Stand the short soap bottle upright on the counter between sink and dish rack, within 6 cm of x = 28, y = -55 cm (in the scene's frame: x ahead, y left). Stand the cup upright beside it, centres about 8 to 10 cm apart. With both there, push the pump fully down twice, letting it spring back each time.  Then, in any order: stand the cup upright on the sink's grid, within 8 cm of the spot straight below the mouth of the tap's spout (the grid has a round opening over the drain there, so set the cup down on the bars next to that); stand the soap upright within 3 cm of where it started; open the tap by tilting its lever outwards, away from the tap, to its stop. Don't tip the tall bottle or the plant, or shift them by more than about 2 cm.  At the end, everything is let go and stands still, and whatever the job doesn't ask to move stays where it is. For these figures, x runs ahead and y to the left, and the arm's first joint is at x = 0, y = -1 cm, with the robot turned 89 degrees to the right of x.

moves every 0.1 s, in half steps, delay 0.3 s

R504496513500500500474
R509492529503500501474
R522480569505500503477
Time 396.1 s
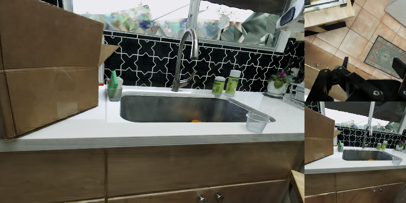C519 R569525297501596473426482435088e683439286

R534468607509500503488
R548452644510500505500
R561442665512500505500
R566436674513500507500
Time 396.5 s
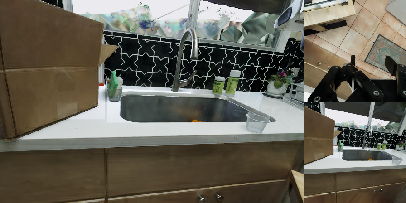C519 R570524303500597475426483435062e684439286

R568436674514500506500
R565438672514498504500
R565442672514498504500
R563446673513498502500
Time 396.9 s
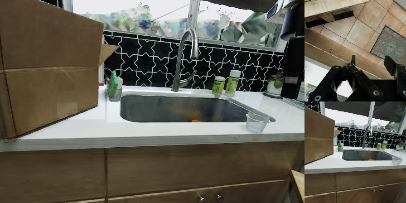C519 R576518326496598481426484435062e685440285

R562450677511498503500
R561456678511498501500
R558460683511498501500
R555464686513498500500
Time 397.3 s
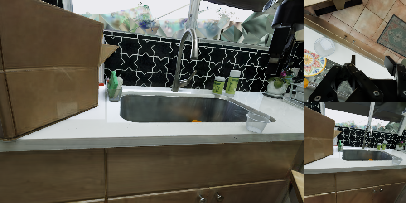C519 R587509356491599490426487434062e685440286

R552466689513498502500
R551470694515498501500
R550472696515498501500
R553476699515498501500
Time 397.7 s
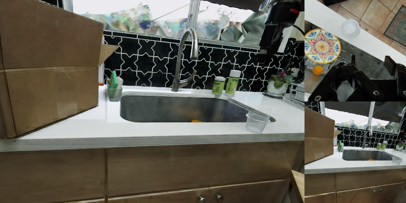C519 R595504378489599495426488434062e681438290

R551480702515498501500
R551482702515498501500
R549486703515498501500
R547488701514498504500
